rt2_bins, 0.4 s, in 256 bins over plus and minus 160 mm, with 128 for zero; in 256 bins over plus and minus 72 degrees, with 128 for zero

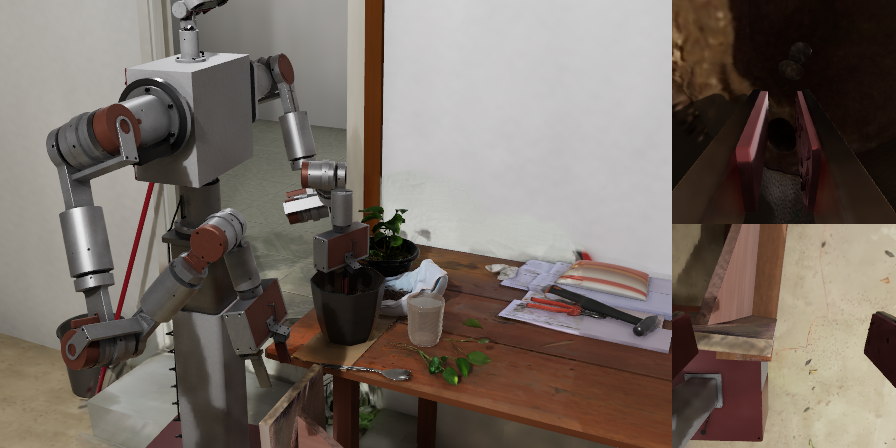R 382 -414 162, 26 3 -96, 0 -100 -3, 84. L 350 64 116, 0 -1 -100, -42 -91 1, 12. Camera 944 -1614 940, -32 88 -34, 94 34 0

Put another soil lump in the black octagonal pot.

0 128 128 128 128 128 128 0 125 127 117 128 128 128 255
